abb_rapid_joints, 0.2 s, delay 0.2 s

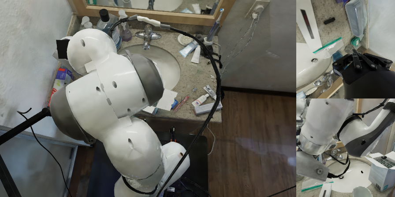R joints 40 21 -11 -121 -68 176 132, 567 386 132, 57 21 -79, 43 75 51, 0. Camera 43 26 909, 33 1 -94, 8 -100 1
MoveAbsJ [39.6,21.2,-10.7,-120.9,-67.5,176.2,131.9], vmax, fine, tool0;
g_MoveTo 0.0;

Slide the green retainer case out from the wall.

MoveAbsJ [42.9,32.8,-15.5,-108.6,-72.0,180.9,139.4], vmax, fine, tool0;
g_MoveTo 0.3;
